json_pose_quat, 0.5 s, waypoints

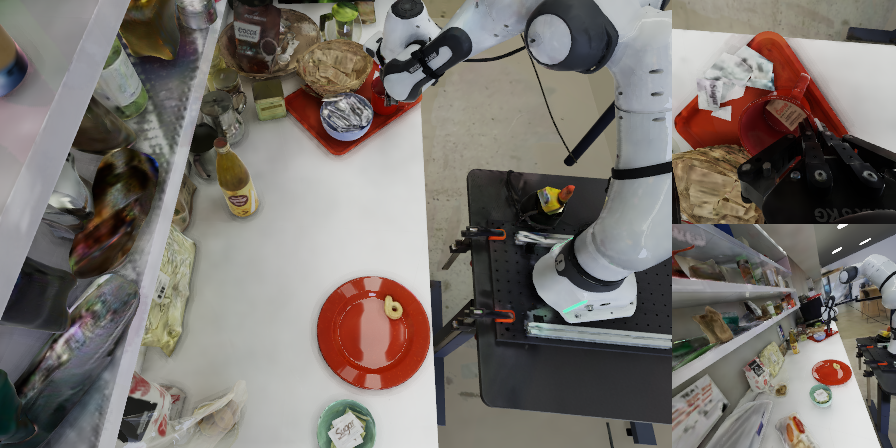R 417 -513 65, 2 -17 -99, -13 98 -17, 7. Camera 496 369 1008, 3 -45 -89, -100 -8 0
{"arm": {"position": [0.417, -0.513, 0.065], "rotation": [0.006, -0.065, 0.994, -0.084], "gripper": 0.007}}

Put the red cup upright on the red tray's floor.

{"arm": {"position": [0.417, -0.512, 0.066], "rotation": [0.008, -0.066, 0.994, -0.085], "gripper": 0.047}}
